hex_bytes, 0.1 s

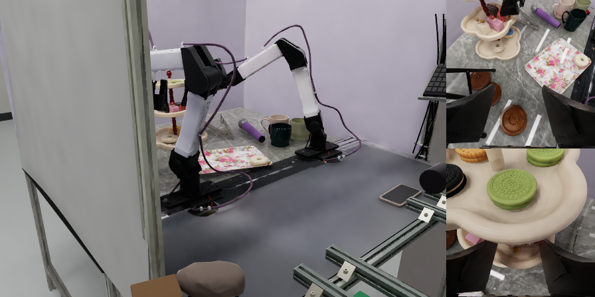R -151 399 1600, -81 34 48, 53 6 85, 75. L -228 336 1264, 37 34 86, 92 0 -40, 85. Camera 583, 0 36 93, 100 0 0

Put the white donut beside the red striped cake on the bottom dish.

7FB8058047FE7FB7F723480080080080080080002A
